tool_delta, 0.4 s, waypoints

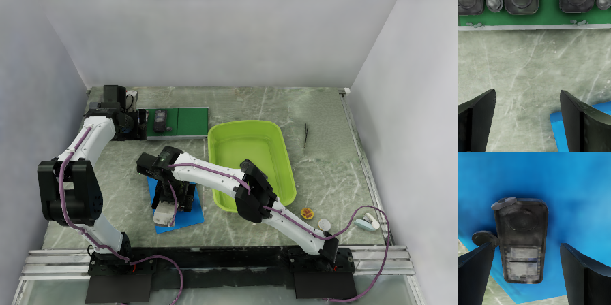R -152 906 389, -5 99 -15, -100 -4 8, 68. L -310 818 572, -2 84 54, 100 0 4, 67. Camera 942, 2 85 53, 100 -2 0

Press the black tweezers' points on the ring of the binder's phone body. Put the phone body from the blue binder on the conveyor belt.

R497481401486482534499 L500500500500500500501
